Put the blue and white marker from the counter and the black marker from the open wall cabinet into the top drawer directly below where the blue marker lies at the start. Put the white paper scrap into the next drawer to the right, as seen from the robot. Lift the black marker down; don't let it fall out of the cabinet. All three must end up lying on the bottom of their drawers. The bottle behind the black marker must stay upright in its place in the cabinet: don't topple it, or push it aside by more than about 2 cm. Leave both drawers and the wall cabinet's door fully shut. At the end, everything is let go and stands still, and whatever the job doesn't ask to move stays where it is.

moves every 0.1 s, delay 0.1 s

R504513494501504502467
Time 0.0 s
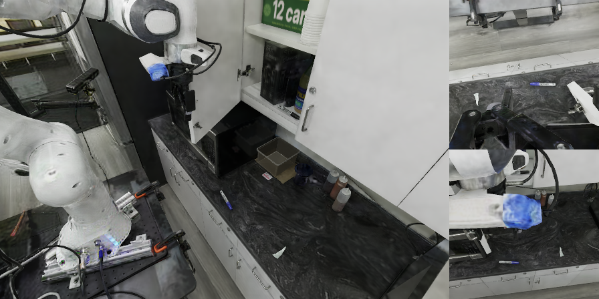C542 R466601400492599492453504588088e382514331

R507526487501508503467
R511537482502511505471
R511533484503510504480
R511535486503511505490
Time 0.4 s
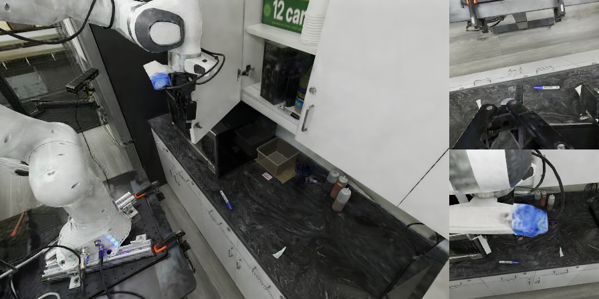C542 R468609395488599492459502591057e384513332

R512536487504512505500
R513540486504514505500
R510532489504512504500
R511534492504513504500
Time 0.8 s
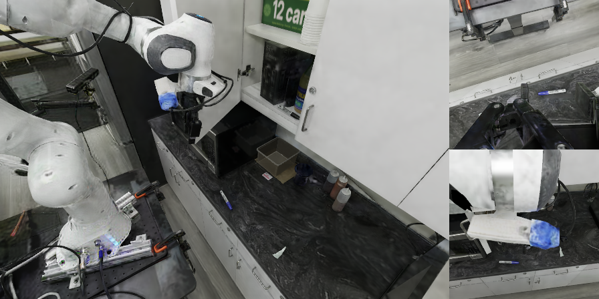C542 R471619391483598495468499595055e388512334

R512537495504514504500
R513542496504515505500
R511535497503512505500
R512537500503513505500
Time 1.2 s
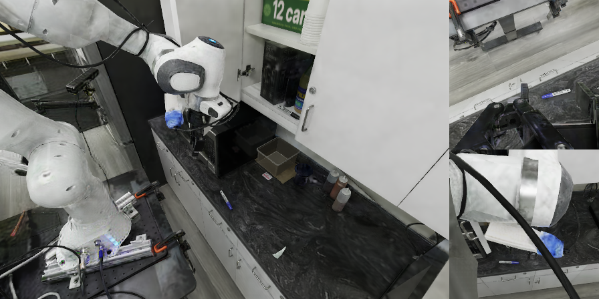C542 R474631388477597500481495598055e396511338

R514539504503514505500
R515544506503516506500
R512536504503513505500
R514538506503513505500
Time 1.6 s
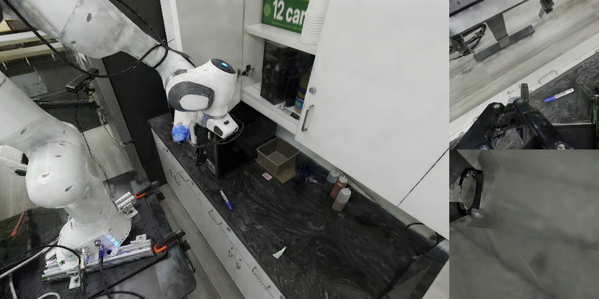C542 R476641389473596505492492599055e405510343

R516538509503514505500
R518541512503516506500
R517533510502513505500
R518536511502513505500
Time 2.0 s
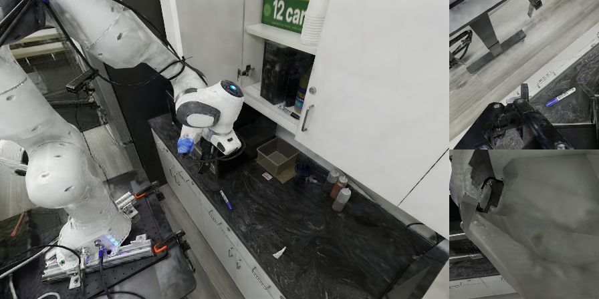C542 R478652391469594511505490599055e416512348

R520538513502514505500
R521542514503515506500
R518535511502512505500
R519537511502512505500
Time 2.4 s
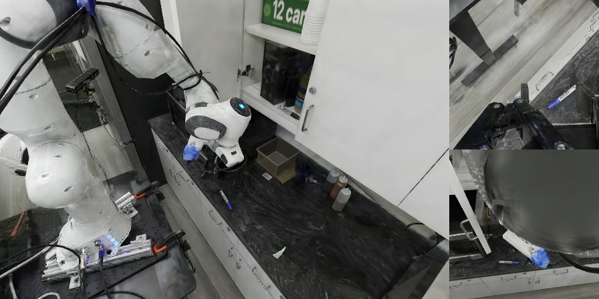C542 R481663395466592517518489598056e428515354

R520539513503513505500
R521543515504514505500
R519536512503511504500
R519538512503511504500
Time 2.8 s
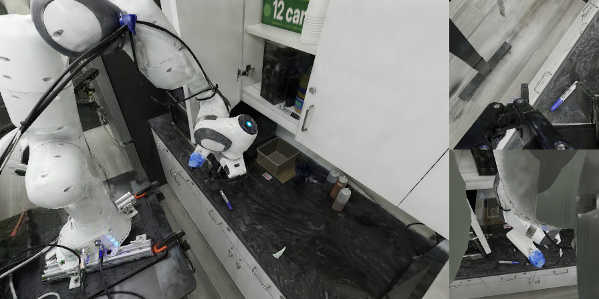C542 R484675398463590524533489594056e440522360

R519540515504512504500
R520544517504513505500
R517536514504510504500
R518539514504511504500
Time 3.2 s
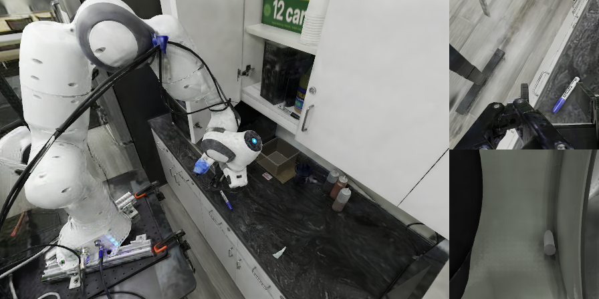C542 R487686401461587529545490589056e450530364

R519540515504512504500
R521544517504514504500
R518536514504511503500
R518539514504511503500
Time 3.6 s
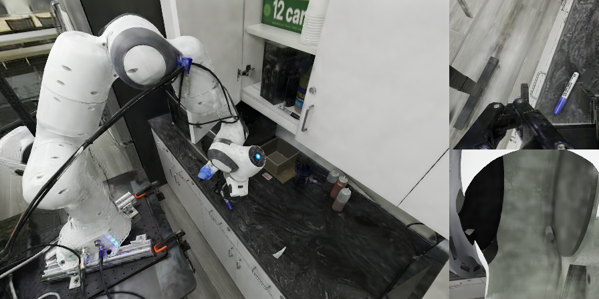C542 R490696404460585535554491584056e459538366

R519540515504513504500
R521544517504514504500
R519537514504512503500
R519539515503512503500
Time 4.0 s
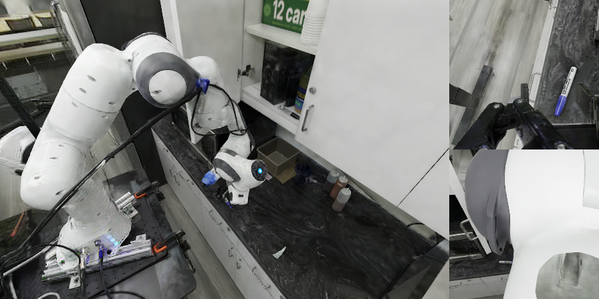C542 R492707407461582542564492576056e466548367

R520541516503513504500
R521544518504515505500
R519536515503513504500
R519538515503514504500
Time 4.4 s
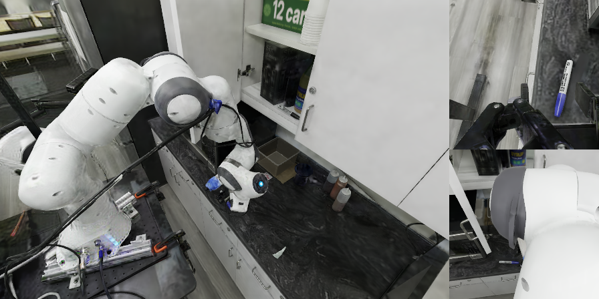C542 R495718411462579548572493569056e473559367

R520540516503515505500
R521542517503516505500
R519536515503514504500
R518534513503513504500
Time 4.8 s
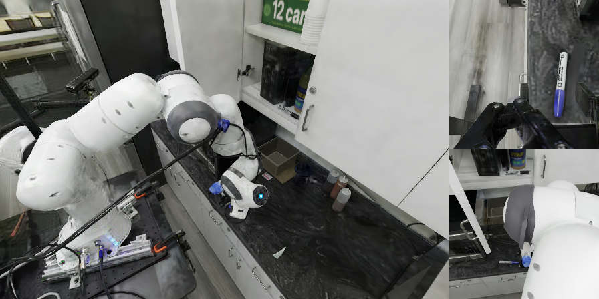C542 R498729414464576554580496560056e477571366

R518529512502512503500
R517525512502511503500
R516521511502509502500
R514517510502508502500
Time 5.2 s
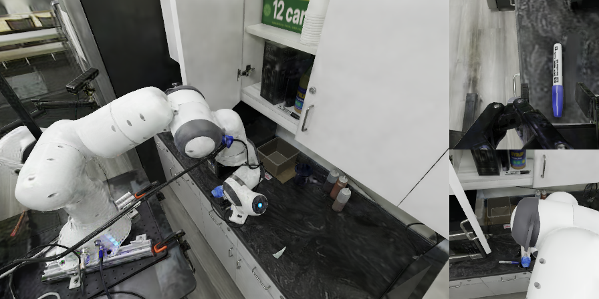C542 R501738417466574558586498552056e480581365

R513514509502508502500
R512511508502507502500
R512510507502507501500
R511509507502506501500
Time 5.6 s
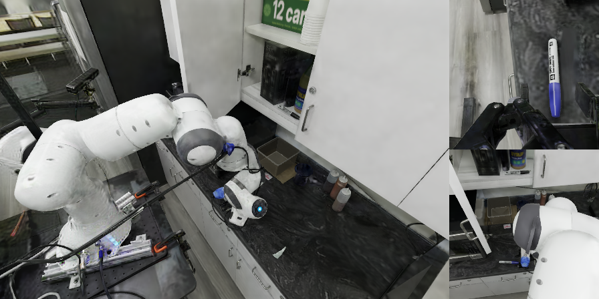C542 R502742418468573560588499548056e481586365

R511509507502506502500
R510507506501506501500
R508504505501505501500
R507501504501504501500
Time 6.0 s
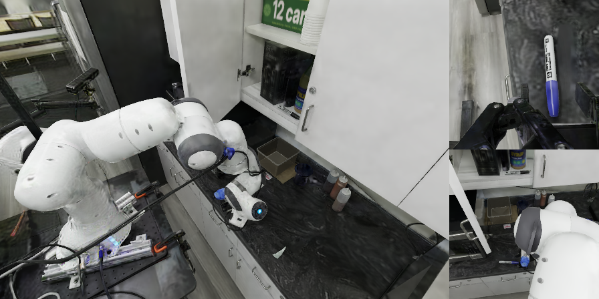C542 R503744419468573561589500546056e481589365

R507499504501503501500
R507499503501503500500
R507499503501503500500
R505499503
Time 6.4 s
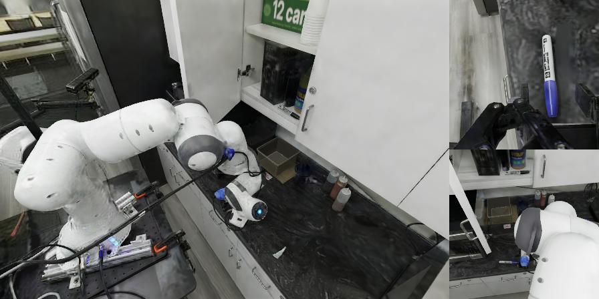C542 R504745419469573561589500545056e481589365

R503500501
hold
hold
hold
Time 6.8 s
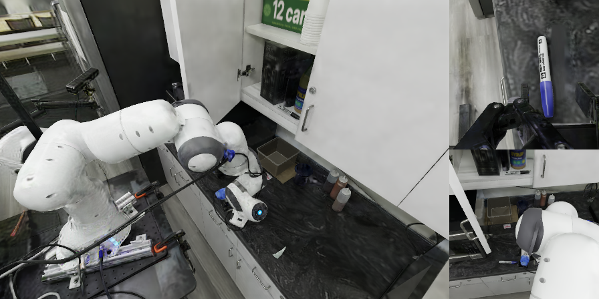C542 R505745420470572563590500543056e481590364

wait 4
R497511510500499500495
R494519518500499500495
R493523520
R492525520
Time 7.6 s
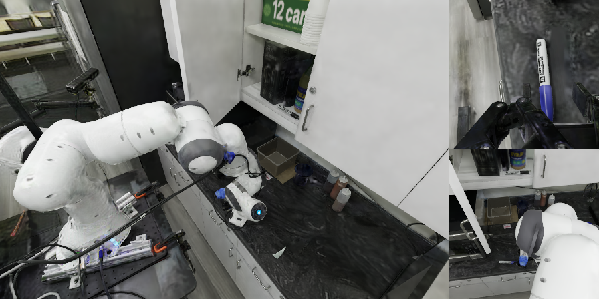C542 R504747423470571564590500543050e481593365

R493524518
R495521516
R497518513
R498515511
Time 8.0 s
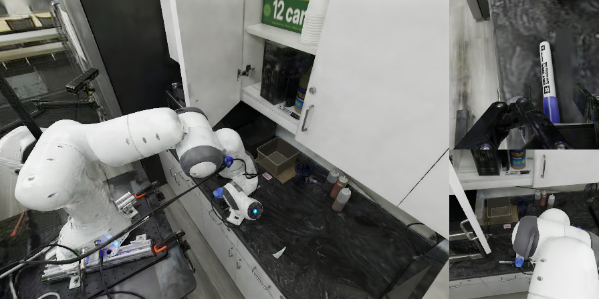C542 R501753428470571564590500543050e480598367

R499512509
R498511508
R498510508
R498508506
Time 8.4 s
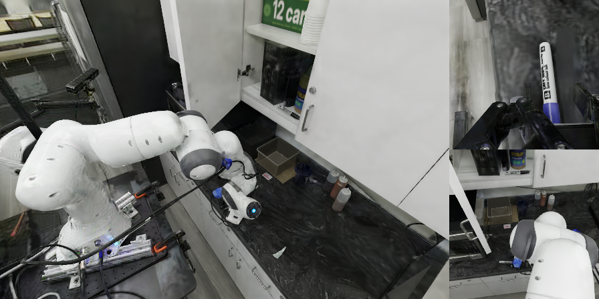C542 R500755430470571564590500543050e479602368

R498508506
R498508505
R498506504498499500460
R499505503498499500460
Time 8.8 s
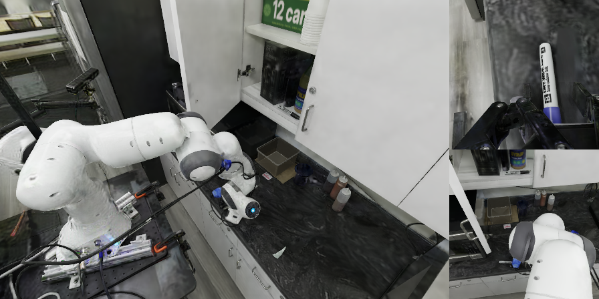C542 R500757432470571564590500543047e479603368

R499504502498499500460
R499503501498499500462
R499503501498499500472
R498503500498499500481
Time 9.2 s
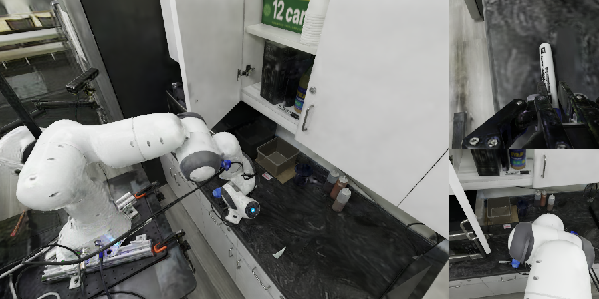C542 R500757432470571564590500543017e479604369

R498503500499499499485
R499503499499499499485
R499503498499499500485
R499503497
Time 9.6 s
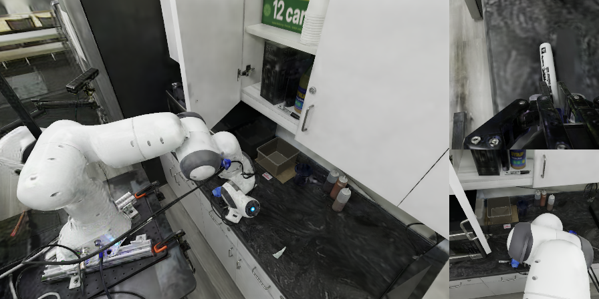C542 R500757433470571563590500543015e478602370

R499503497
R499502497
R499502497
R499502497
R499502497
R499502497
R499502497
R499502497
R499502497
R499502497
R499502497
R499489495498501500490
R499476494497501501490
R499466483492507503490
R497457473488512506490
R495453464486516508490
R492452459486518510490
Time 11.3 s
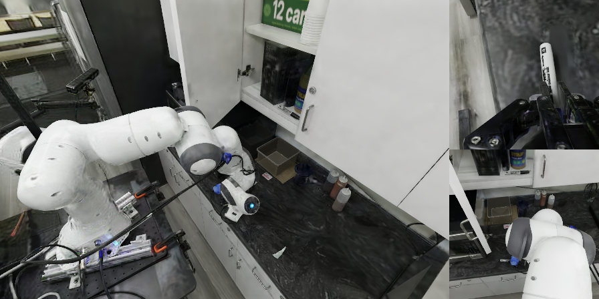C542 R502752429475576559594506533015e479596370

R488456456487520511490
R486461454488521511490
R484468454490522511490
R483473454492523510490
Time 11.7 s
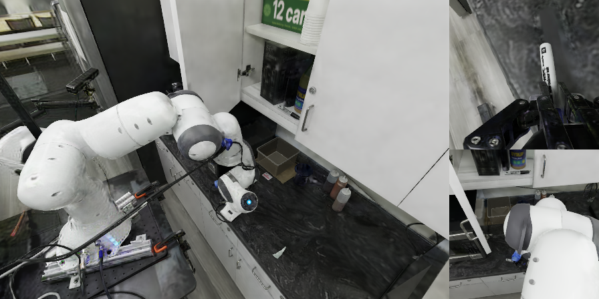C542 R503745418479582554598517512015e479585369

R484476455494524510490
R485478456495525510490
R488479458496525510490
R490480460497525510490
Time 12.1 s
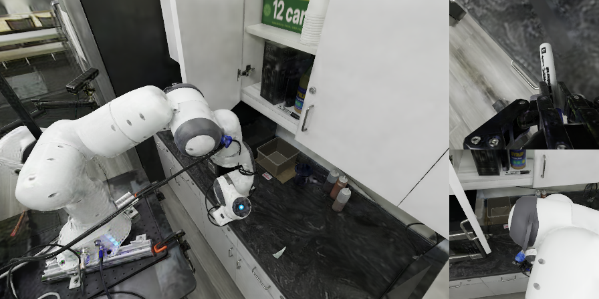C542 R500743404486585551595526482015e480578365

R491482463498525510490
R492483465498525510490
R493485468499525510490
R495487470499525510490
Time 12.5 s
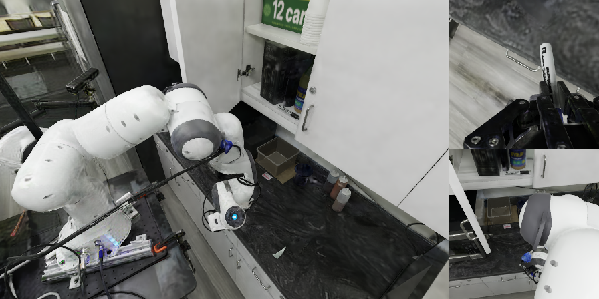C542 R500743393491586550584534457015e481576359

R496489471500525510490
R497490472500525510490
R498492473501525510490
R499493475502525510490
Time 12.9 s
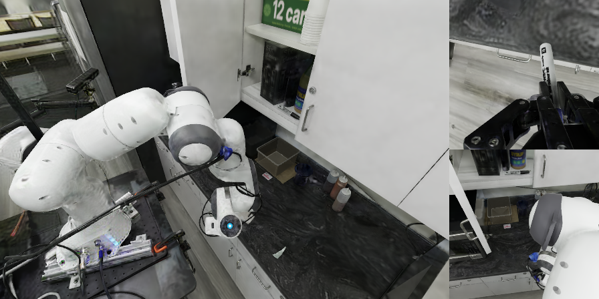C542 R500743385495587549569539439015e481576355

R499495476502525510490
R499497477502525510490
R499499478503526509490
R499501479503526509490
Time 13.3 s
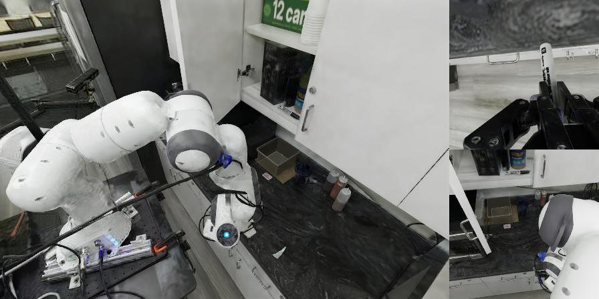C542 R502744377499588548546543423015e482576351

R500504479503526509490
R502506480504526509490
R506508481504526509490
R509511482505526508490
